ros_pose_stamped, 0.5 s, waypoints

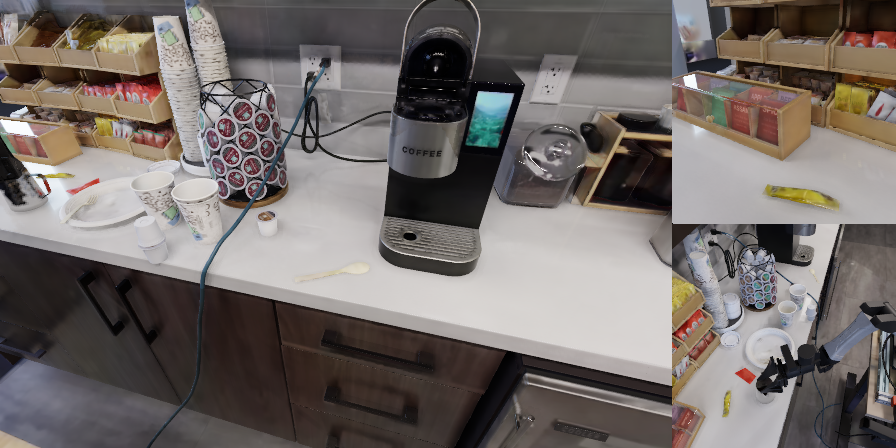R 513 389 101, 80 60 -7, 60 -80 0, 48. Camera 70 -580 453, 77 24 -59, 30 -95 0
pose: {position: {x: 0.5130, y: 0.3890, z: 0.1009}, orientation: {x: -0.695, y: -0.231, z: -0.645, w: 0.217}}
gripper: {position: 0.0477}

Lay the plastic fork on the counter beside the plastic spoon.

pose: {position: {x: 0.5081, y: 0.3668, z: 0.1633}, orientation: {x: -0.699, y: -0.227, z: -0.645, w: 0.211}}
